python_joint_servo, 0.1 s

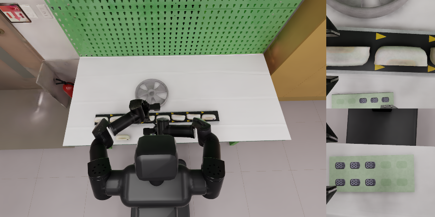R joints -56 -14 101 -88 -25 67 29, 346 -14 47, 0 1 -100, 100 7 0, 64. L joints -50 22 -75 -75 -8 50 -63, 491 94 106, 0 -15 -99, -100 -6 1, 63. Camera -23 -20 1427, 40 -1 -92, 0 -100 1
right.servo_j([-0.973, -0.236, 1.755, -1.533, -0.431, 1.177, 0.510])
right.gripper.move(0.064)
left.servo_j([-0.880, 0.380, -1.308, -1.301, -0.148, 0.876, -1.106])
left.gripper.move(0.063)

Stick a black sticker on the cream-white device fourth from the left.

right.servo_j([-0.973, -0.233, 1.756, -1.532, -0.429, 1.178, 0.510])
right.gripper.move(0.060)
left.servo_j([-0.882, 0.379, -1.308, -1.301, -0.148, 0.879, -1.106])
left.gripper.move(0.064)
